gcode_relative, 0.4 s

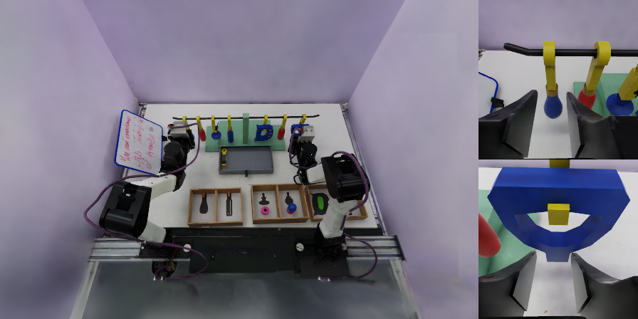R 467 -257 77, 98 1 -18, 1 -100 -1, 42. L 436 238 192, 100 0 1, 0 -100 0, 36. Camera -165 7 950, 52 1 -86, 0 -100 -1

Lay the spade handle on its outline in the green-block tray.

T1 G91 G1 X0.7 Y0.5 Z-0.1 A0.0 B-0.2 C0.0 S42.6
T2 G91 G1 X1.0 Y-0.8 Z1.9 A0.0 B-0.4 C-0.1 S36.3
